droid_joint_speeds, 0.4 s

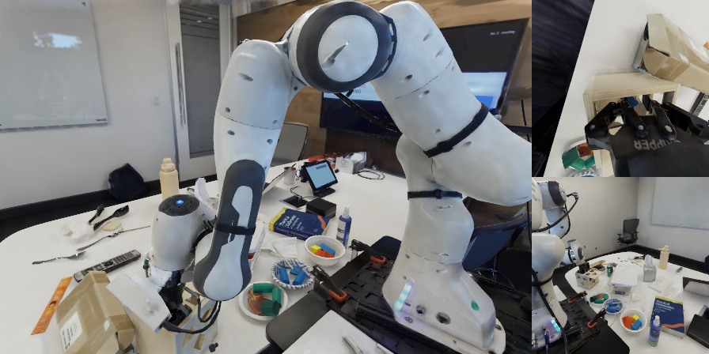R joints 59 45 -12 -124 -8 180 130, 407 424 93, 24 9 -97, 92 31 26, 38. Camera -93 579 633, 68 -65 -33, -68 -73 4

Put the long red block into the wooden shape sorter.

[0.03, -0.30, -0.03, -0.17, -0.01, -0.13, -0.03, 0.57]
